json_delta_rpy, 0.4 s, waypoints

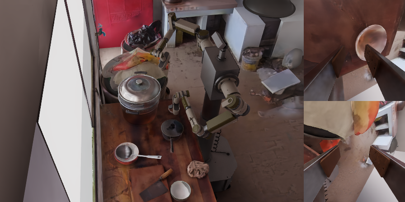R 273 -494 316, -27 -55 -79, -54 -59 60, 59. L 259 -154 72, -4 -32 -94, -13 -94 33, 38. Camera 735 1571 1932, -11 -71 -70, -99 16 0

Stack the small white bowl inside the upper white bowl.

{"right": {"position": {"x": 0.0, "y": -0.1, "z": -0.1}}, "left": {"position": {"x": -1.5, "y": -13.3, "z": -32.5}, "rotation": {"roll": 0.0, "pitch": 0.0, "yaw": 0.1}, "grip": 0.25}}
